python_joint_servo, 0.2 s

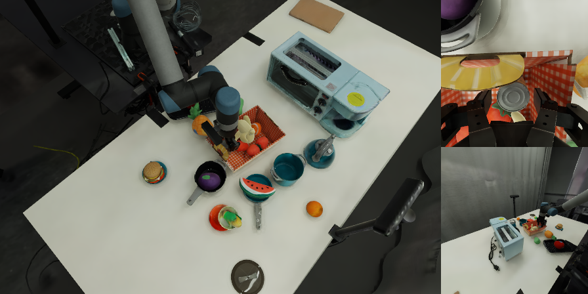R joints -202 -52 98 -136 -90 80, 638 -116 85, 0 0 -100, -98 22 0, 53. Camera 963 -518 1066, -30 34 -89, 75 67 0
arm.servo_j([-3.528, -0.907, 1.709, -2.373, -1.575, 1.402])
arm.gripper.move(0.053)

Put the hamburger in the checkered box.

arm.servo_j([-3.527, -0.950, 1.695, -2.321, -1.575, 1.403])
